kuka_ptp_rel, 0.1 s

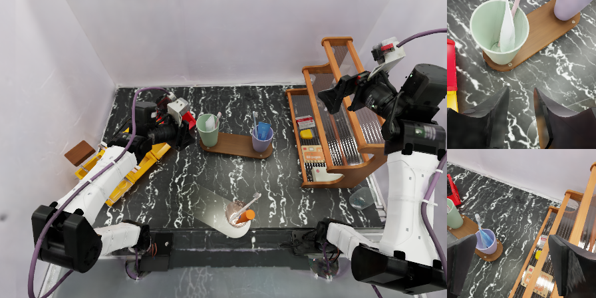R joints -14 63 81 -31 -39 -8, 324 -280 407, 89 42 -18, 43 -90 0, 90. L joints -14 72 55 -21 31 11, 315 138 196, 54 -67 -52, -71 -69 15, 26. Camera -123 11 849, 51 2 -86, 0 -100 -2

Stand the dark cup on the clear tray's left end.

R: GRIP(90.2)
L: PTP_REL {A1 1.00, A2 4.27, A3 4.54, A4 -1.13, A5 -3.75, A6 -0.89}
L: GRIP(30.1)
